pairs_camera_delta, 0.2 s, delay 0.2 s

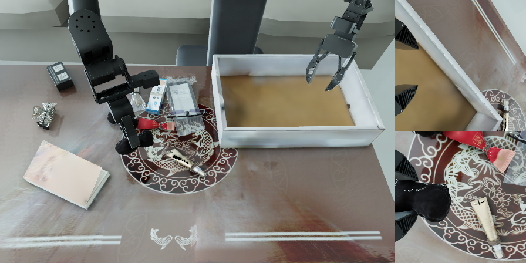R -192 26 894, 14 76 64, 47 52 -72, 42. L 361 -139 897, -32 85 41, -77 -49 42, 50. Camera 864, 3 -54 -84

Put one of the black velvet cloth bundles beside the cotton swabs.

R: position x=-42 y=-100 z=+25 rotation rx=+0.7 ry=-14.6 rz=-22.7 grip=-10 | L: position x=+0 y=+0 z=+0 rotation rx=+0.1 ry=+0.0 rz=+0.0 grip=+1
